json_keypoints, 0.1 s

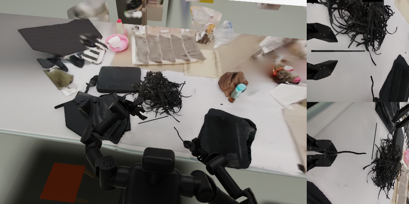R 366 -225 60, 58 44 -69, 60 -80 -1, 5. L 540 126 136, 22 -52 -82, -92 -39 0, 55. Camera -130 16 1361, 55 4 -83, 11 -99 3
{"right": {"points": [296.4, -278.3, 141.9, 358.2, -215.4, 59.6, 373.2, -235.4, 59.4]}, "left": {"points": [513.7, 188.9, 235.0, 505.3, 111.5, 136.3, 574.7, 140.7, 136.2]}}

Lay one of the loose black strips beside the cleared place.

{"right": {"points": [260.9, -323.8, 127.7, 314.9, -257.6, 42.8, 328.8, -272.0, 42.8]}, "left": {"points": [513.7, 188.7, 235.2, 506.1, 111.7, 136.4, 573.9, 140.3, 136.2]}}
